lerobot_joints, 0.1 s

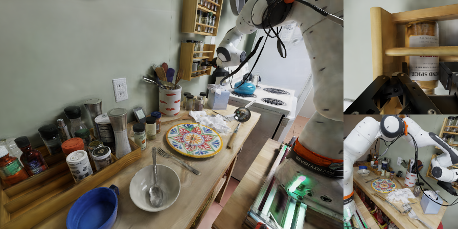R joints -13 33 -23 -91 138 152 -131, 735 -439 274, 93 -27 -25, 29 96 4, 47. Camera 88 566 408, 63 -63 -46, -69 -72 4
{"j1.pos": -13.4, "j2.pos": 33.0, "j3.pos": -22.6, "j4.pos": -91.3, "j5.pos": 138.2, "j6.pos": 151.6, "j7.pos": -131.4, "grip.pos": 53}

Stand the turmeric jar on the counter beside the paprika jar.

{"j1.pos": -14.7, "j2.pos": 29.2, "j3.pos": -23.0, "j4.pos": -102.5, "j5.pos": 146.3, "j6.pos": 135.5, "j7.pos": -141.9, "grip.pos": 7}
